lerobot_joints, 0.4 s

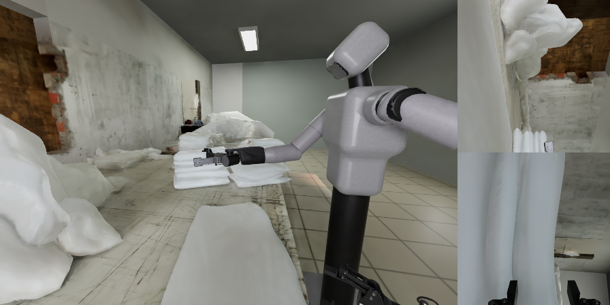R joints 43 -6 -19 -41 -74 59 -3, 696 -263 180, 73 -67 -9, 7 -6 100, 49. L joints 56 38 -34 -75 -99 49 -66, 219 482 110, 91 -42 0, 0 0 100, 70. Camera 350 794 426, 18 -96 -20, -98 -18 0
{"right_j1.pos": 43.5, "right_j2.pos": -6.0, "right_j3.pos": -19.3, "right_j4.pos": -40.9, "right_j5.pos": -74.2, "right_j6.pos": 59.3, "right_j7.pos": -3.3, "right_grip.pos": 70, "left_j1.pos": 55.9, "left_j2.pos": 38.2, "left_j3.pos": -33.6, "left_j4.pos": -75.3, "left_j5.pos": -99.1, "left_j6.pos": 49.1, "left_j7.pos": -66.3, "left_grip.pos": 100}

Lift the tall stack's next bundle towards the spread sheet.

{"right_j1.pos": 43.8, "right_j2.pos": -6.3, "right_j3.pos": -18.9, "right_j4.pos": -40.6, "right_j5.pos": -74.2, "right_j6.pos": 59.6, "right_j7.pos": -6.2, "right_grip.pos": 46, "left_j1.pos": 56.5, "left_j2.pos": 39.1, "left_j3.pos": -32.8, "left_j4.pos": -75.4, "left_j5.pos": -100.1, "left_j6.pos": 48.2, "left_j7.pos": -66.5, "left_grip.pos": 100}
